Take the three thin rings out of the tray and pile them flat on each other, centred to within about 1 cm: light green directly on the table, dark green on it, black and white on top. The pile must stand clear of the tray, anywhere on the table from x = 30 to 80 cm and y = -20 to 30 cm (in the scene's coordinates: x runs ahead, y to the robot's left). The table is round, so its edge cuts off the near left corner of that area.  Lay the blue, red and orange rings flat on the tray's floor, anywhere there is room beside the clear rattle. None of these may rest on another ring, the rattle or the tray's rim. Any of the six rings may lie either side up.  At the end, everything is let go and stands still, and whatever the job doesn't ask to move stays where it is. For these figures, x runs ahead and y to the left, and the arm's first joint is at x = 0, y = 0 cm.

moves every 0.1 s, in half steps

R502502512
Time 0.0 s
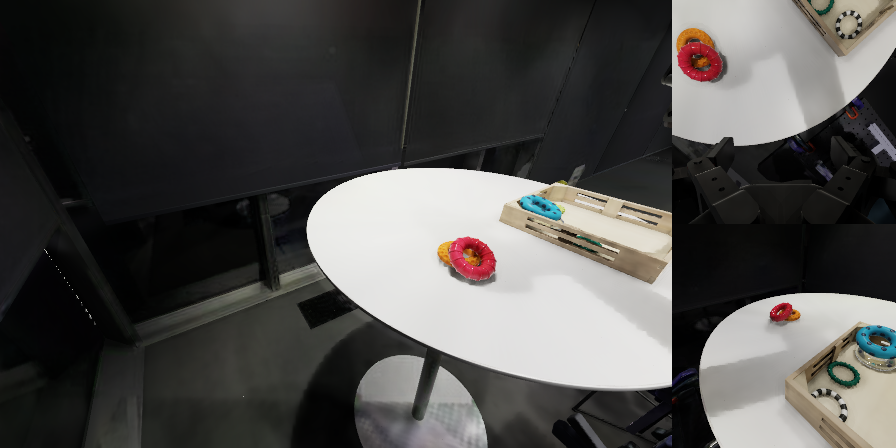C529 R614517332499600499598501480085

R507506544500496500500
R514514591500490500500
R526526640500484500500
R543542679500480500500
R563562708500476500500
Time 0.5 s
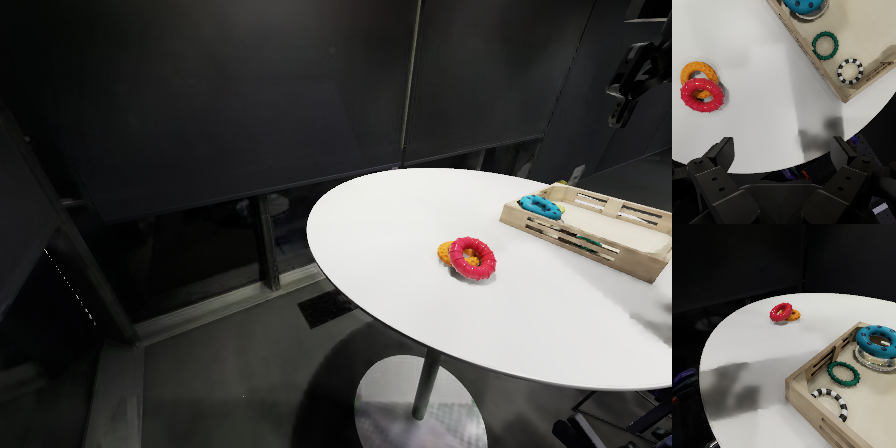C529 R619522358499600499600501491085

R582584722500474500500
R599606727502474498500
R614626720502474498500
R625642703500474498500
R630648678500474500500
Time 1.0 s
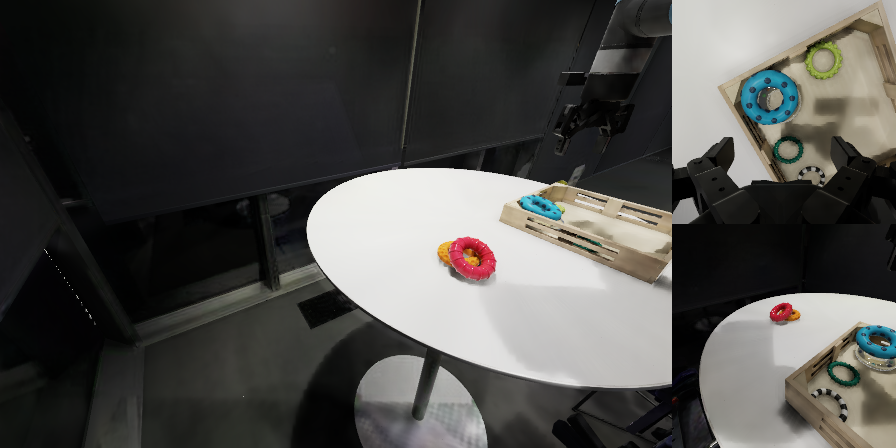C529 R643547407500600500599500511085

R624648648500478500500
R611632614500482500500
R588608580498486498500
R557572548498490498500
R526536519
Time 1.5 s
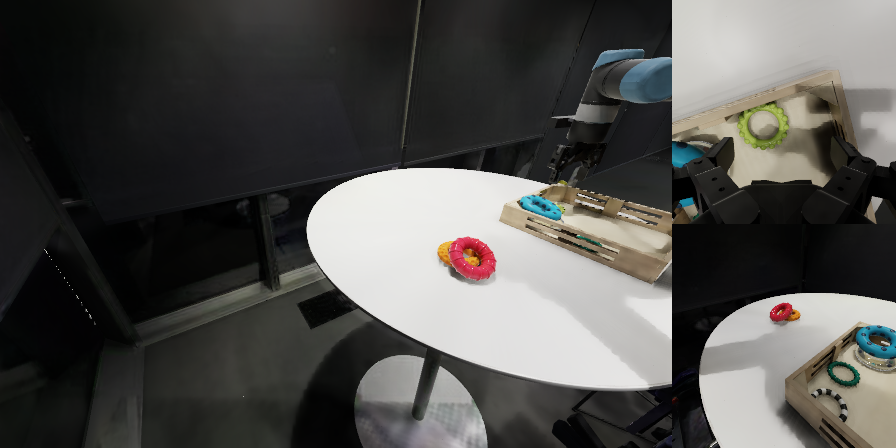C529 R662571429500600500597500523085

R509512504
R504504497
R504504497
R502504498
R502504498
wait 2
R502504498500500500460
R499508496500500500460
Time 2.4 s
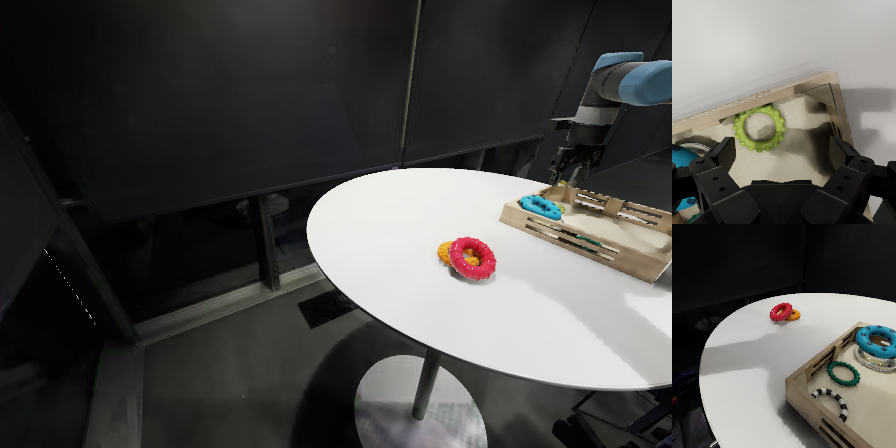C529 R663572429500600500597500524075

R499510496500500500460
R497510496500500500468
R497516495500500500482
R496524491500500500494
R494524491
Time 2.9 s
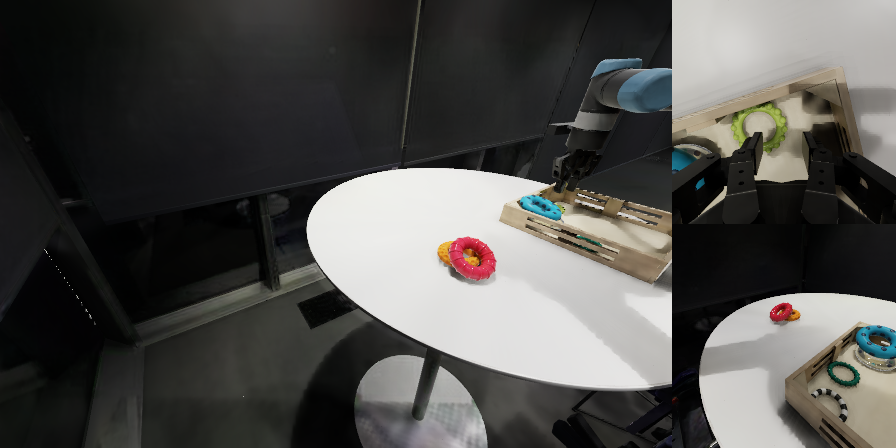C529 R663575428500600500597500524036

R495522495
R498520498
R498522500
R498522500
R498520500
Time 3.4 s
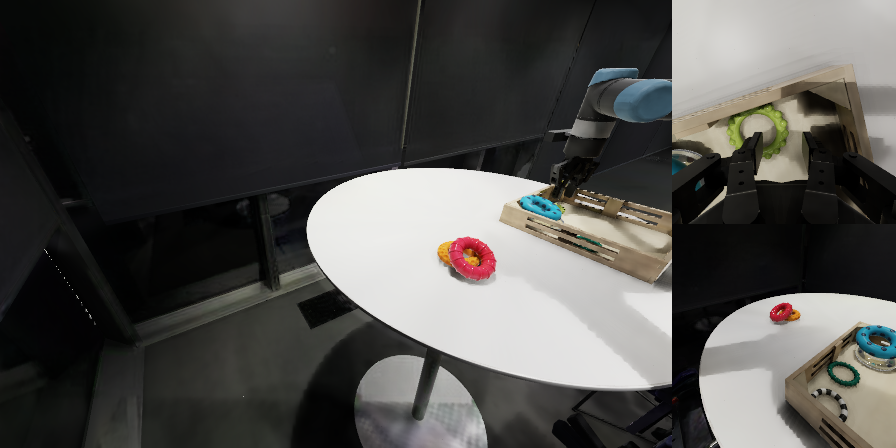C529 R663580427500600500597500524036

R498518498
R498516498
R498516498
R498514500
R498512500
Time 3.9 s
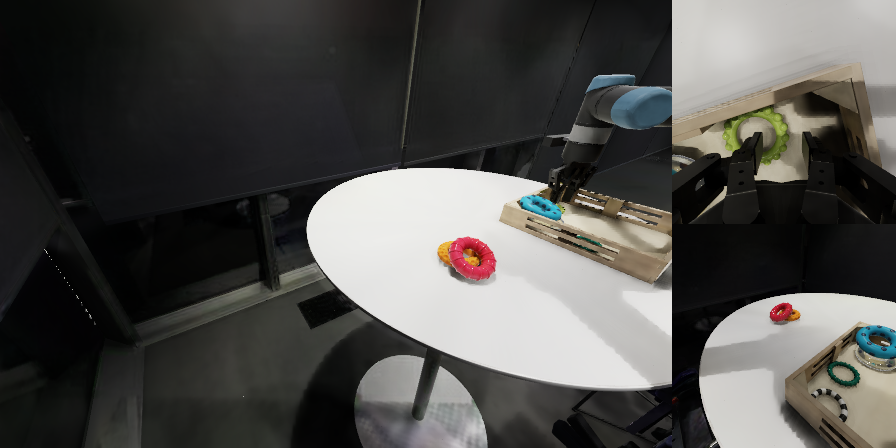C529 R663583427500600500597500524036

R498510500
R498510498
R498510498
R498510498
R498508500
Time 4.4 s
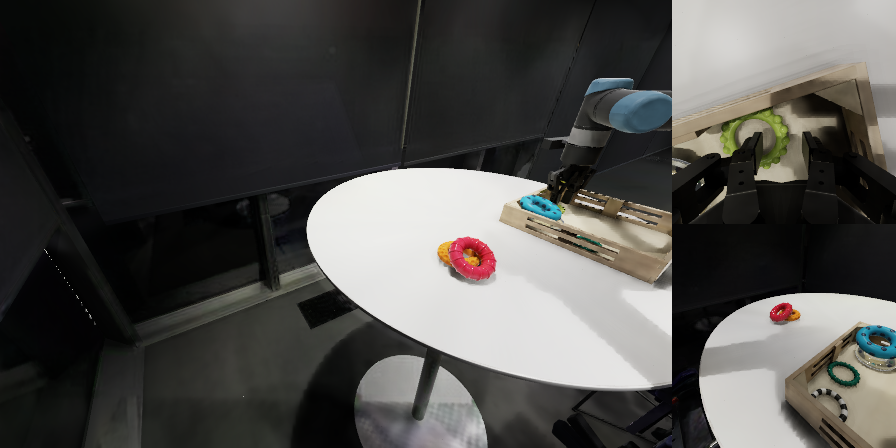C529 R663584427500600500597500524036

R498508500
R498508500
R498508500
R498506498
R498506498
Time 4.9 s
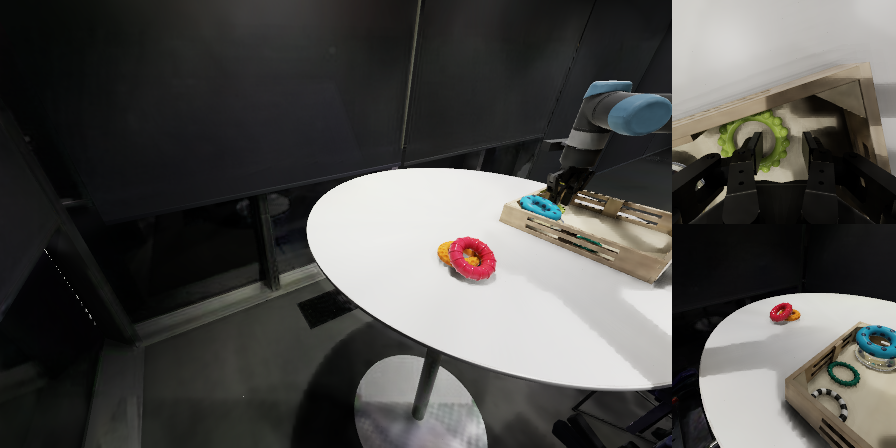C529 R663586427500600500597500524036

R498506498
R498506500
R498508500
R498508500
R498506500
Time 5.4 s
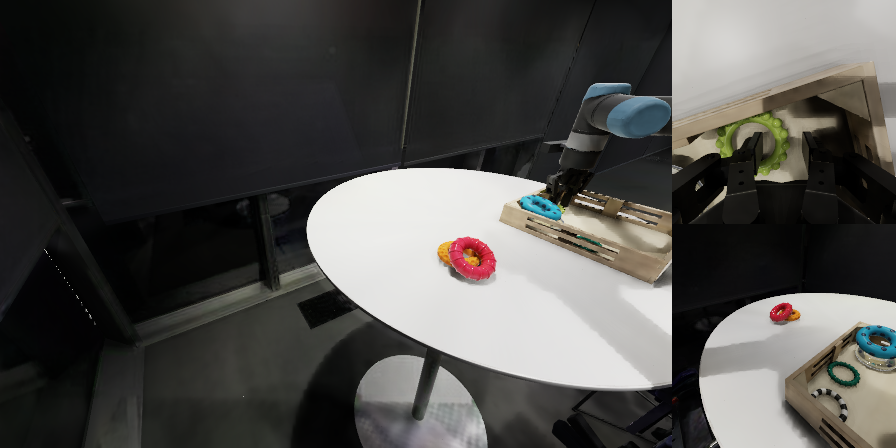C529 R663587427500600500597500524036

R498504498
hold
hold
hold
hold
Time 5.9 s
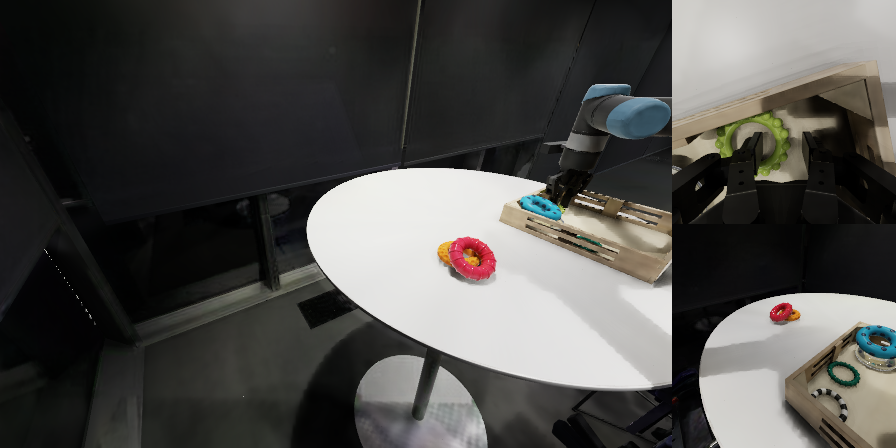C529 R663587427500600500597500524036

R498500500500500500464
R498498500500500500464
R498498500500500500466
R498498500500500500481
R498498500500500500486
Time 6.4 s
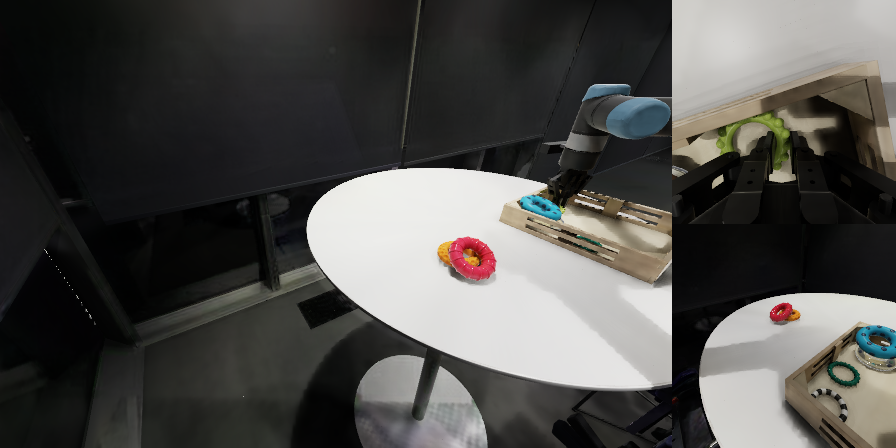C529 R662587427500600500597500524014

R498498500500500500486
R500486500500500500486
R500476500
R500456502
R500444502
R496422499502498500490
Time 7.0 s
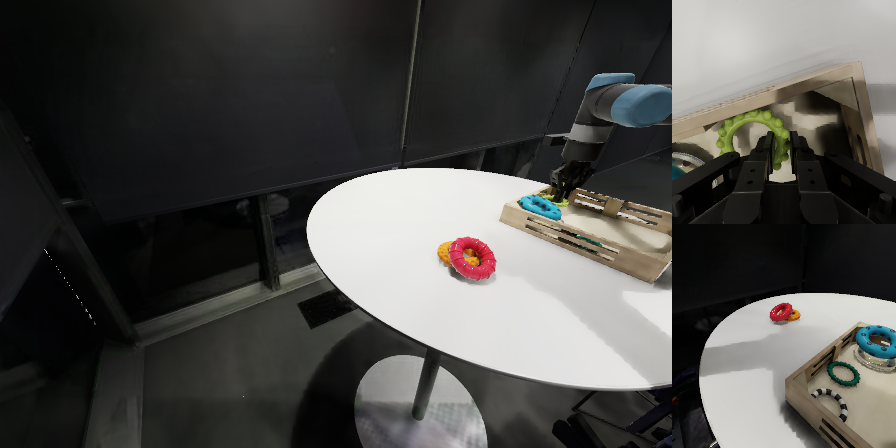C529 R662580427500600499597500524014

R492412491502496502490
R493436493
R498468498
R502492502
R502494502
R502496502
R502496502
R502496502
hold
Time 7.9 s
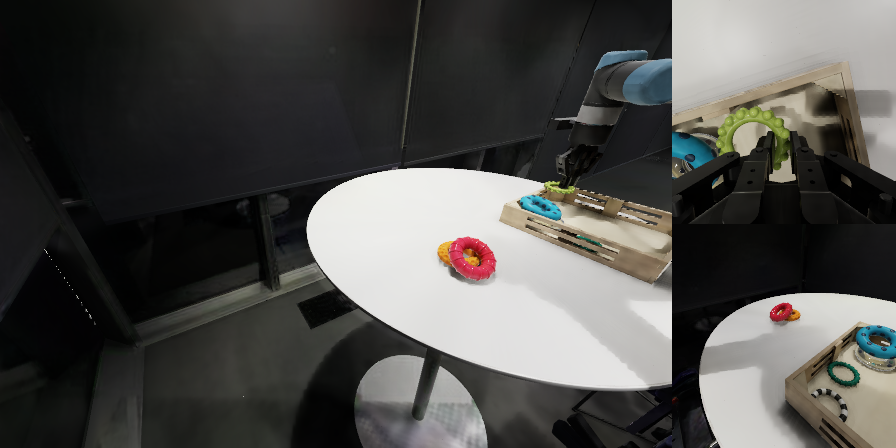C529 R661571426500600500597500525014

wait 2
R485494489500498500490
R442486455500490500490
R389478404500482500490
R346476354500474500490
R330480318500470498490
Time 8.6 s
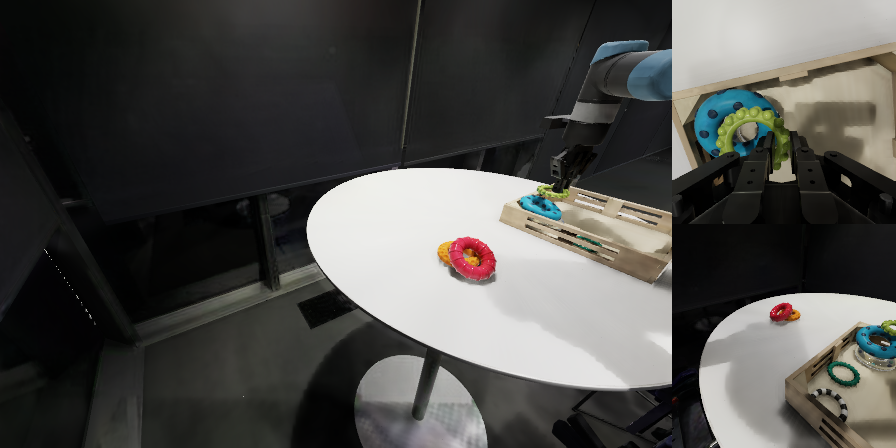C529 R642567408500600500593500536014

R339490298500468498490
R364500301500470500490
R398508331500476500490
R438510386500484500490
R473508446500492500490
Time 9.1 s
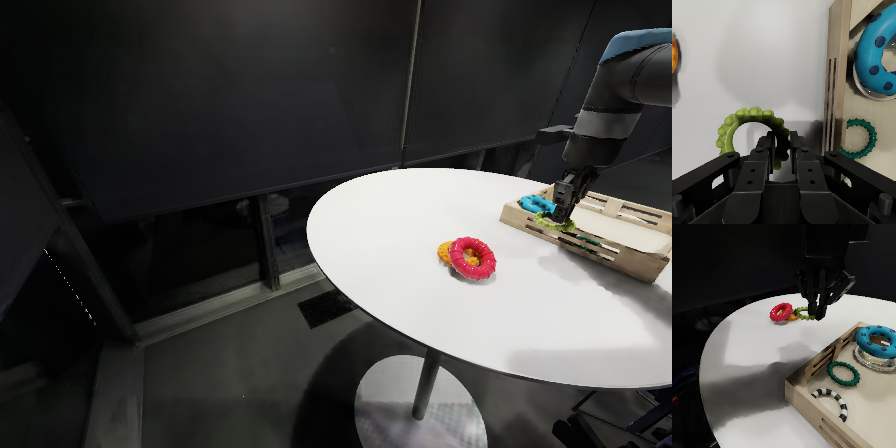C529 R617567372500600501585500553013

R492504483
R497504496
R497504496
R499504496
R499504496
R500504498
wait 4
R498524500
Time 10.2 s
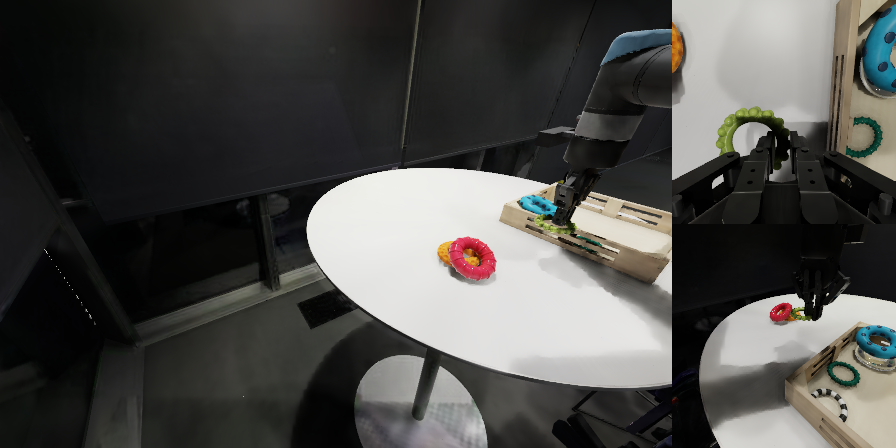C529 R617567371500600501585500553013

R498574502
R500618500
R502610498
R502558498
R502516500
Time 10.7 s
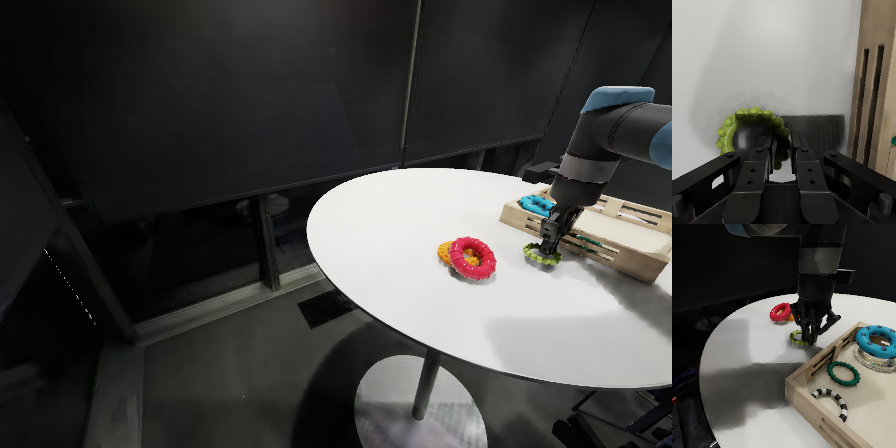C529 R616585371500600500585500553013

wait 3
R500500502
R500502502
R500504502
R500506500
R500506500
R500508500
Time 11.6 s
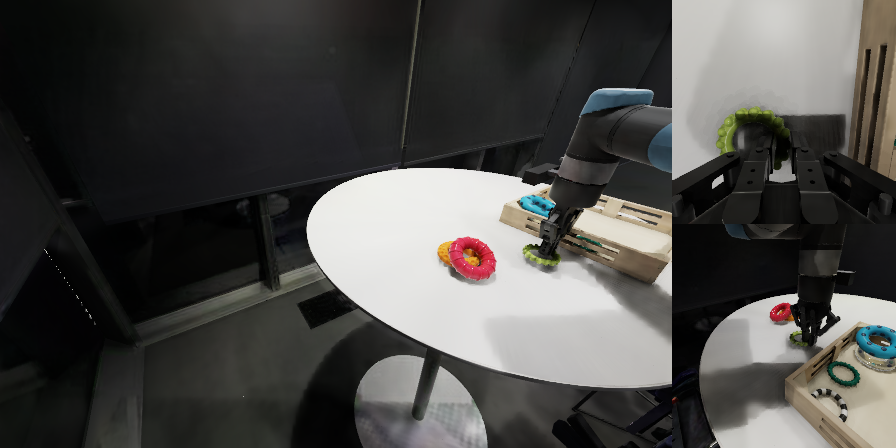C529 R617586371500600501585500553013

R500508500
R500508500
R500506498
R500504500
hold
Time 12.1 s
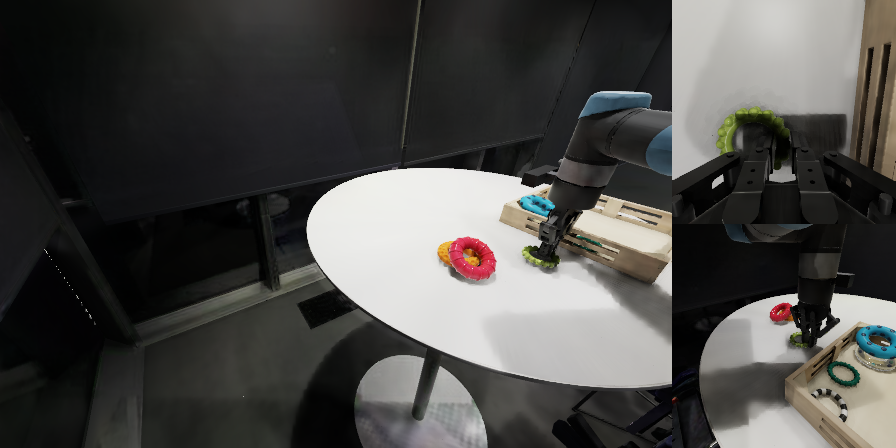C529 R617587371500600501585500553013

hold
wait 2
R500500500498500500514
R500500500500500500507
R500500500500500500507
hold
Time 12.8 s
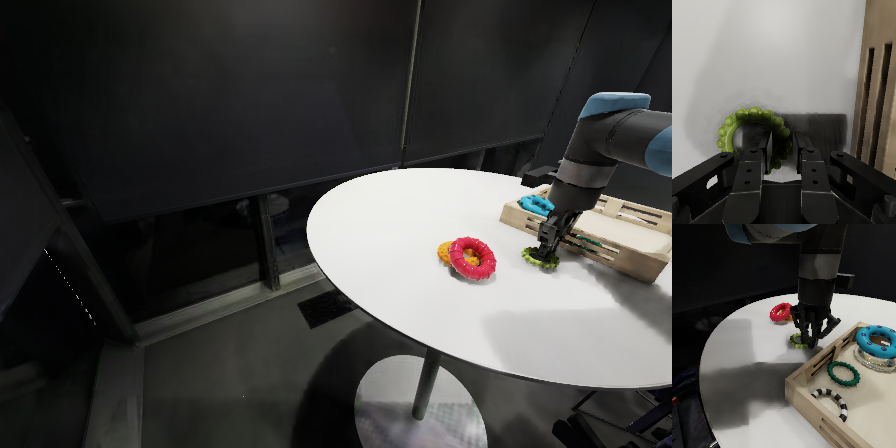C529 R617587371500600500585500553020

R500486500
R500476500
R515456505500506500500
R529444510500510500500
R553434520500514500500
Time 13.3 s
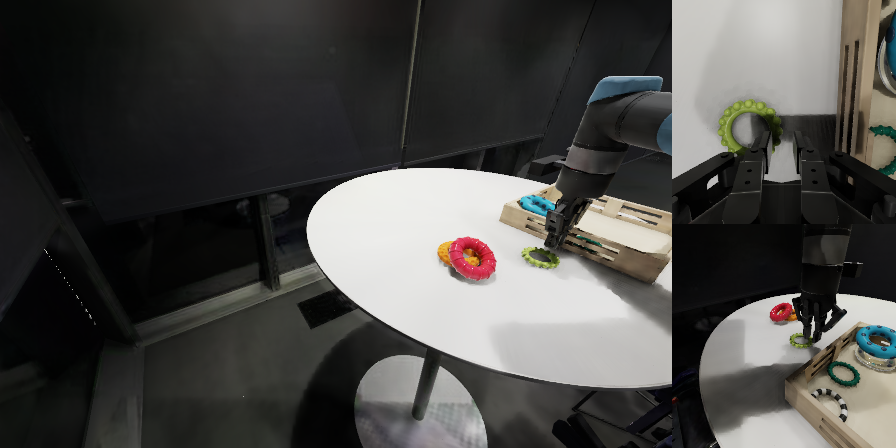C529 R620580372500600499586500550020

R568434525502512500500
R581436528502512500500
R581436528502512500500
R579436529500514500500
R579434529500514500500
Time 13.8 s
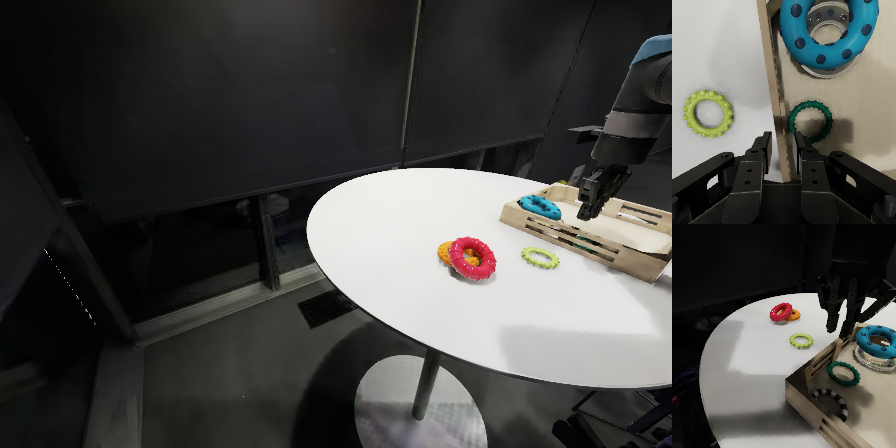C529 R637566377500600499591500541020

R553456520500508500500
R524478509
R502496500
hold
hold
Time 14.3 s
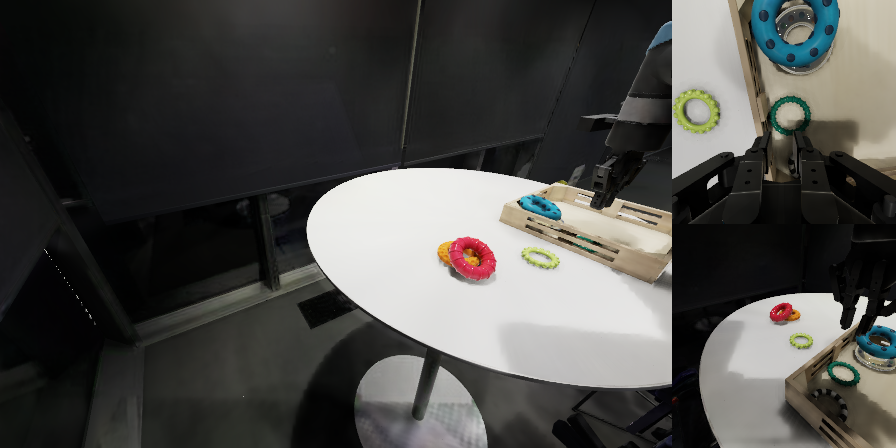C529 R642562379500600500592500539020

hold
hold
R512526508
R536586517
R555640521
R551634512
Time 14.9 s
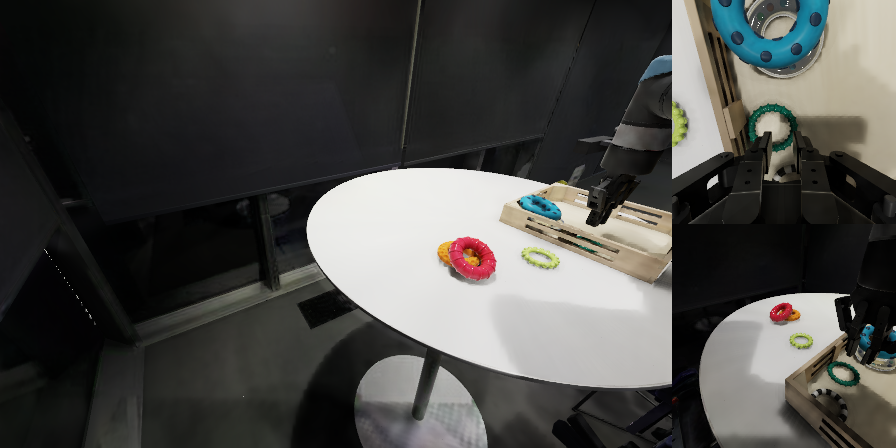C529 R648578382500600500592500539020

R527574503
R508524498
R502504498
R500504498
R500504498
R500504498
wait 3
R500504500500500500515
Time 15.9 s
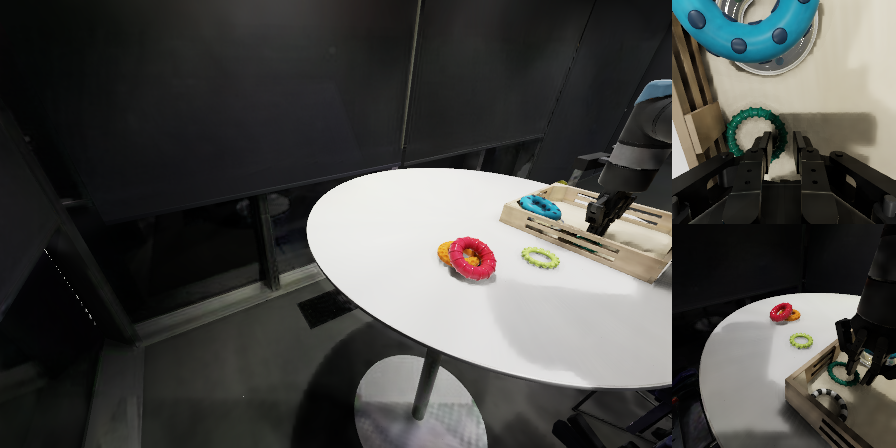C529 R650584382500600500592500539021

R500506500500500500515
R500506498500500500514
R500506498
R500506500
R500506500
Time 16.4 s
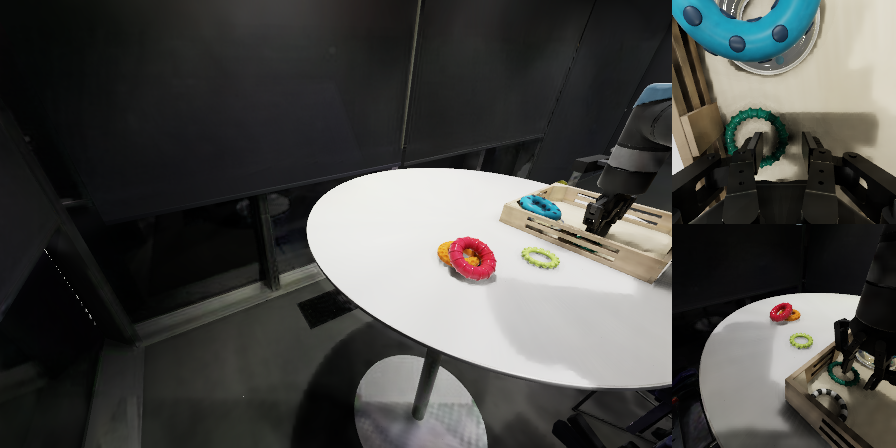C529 R650585382500600500592500539035

R500506500
R500506500
R500506500
R500506500
R500506500
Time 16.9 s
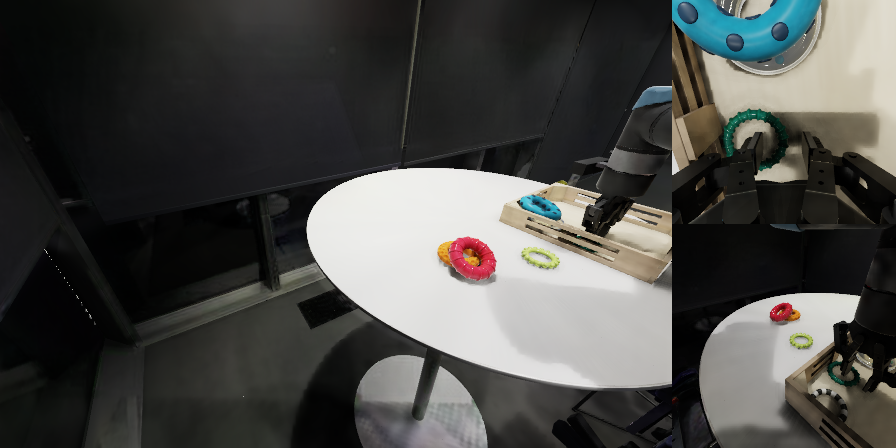C529 R650586382500600500592500539035

R500506500
R500506500
hold
hold
hold
hold
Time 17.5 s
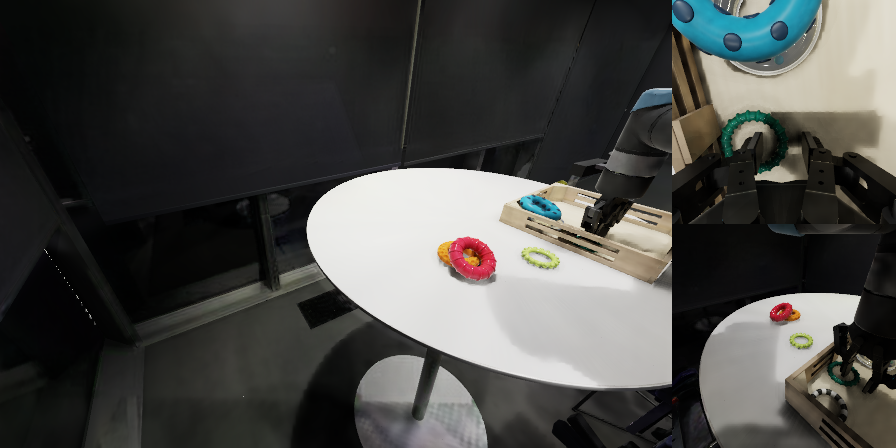C529 R650587382500600500592500539035

R500500498500500500464
R500500500500500500464
R500498500500500500467
R500498502500500500481
R500498500500500500488
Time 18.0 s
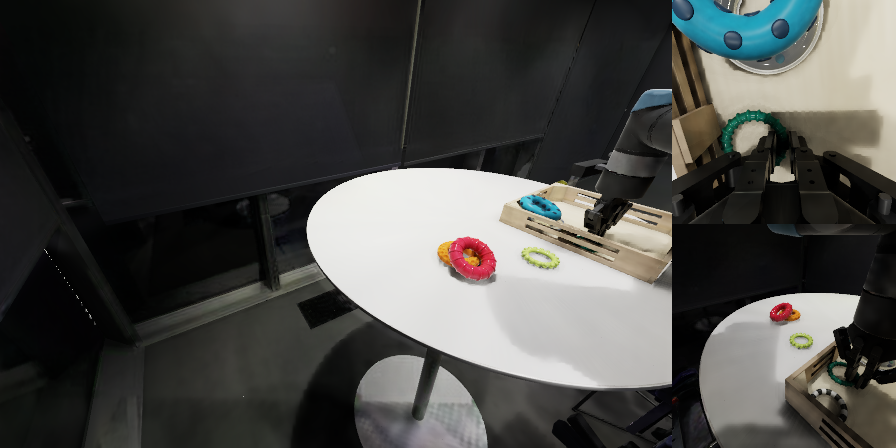C529 R650587382500600500592500539012

R500496502502500500488
R500486502502500500488
R500476500
R500434500
R500400500
R492378500500490500490
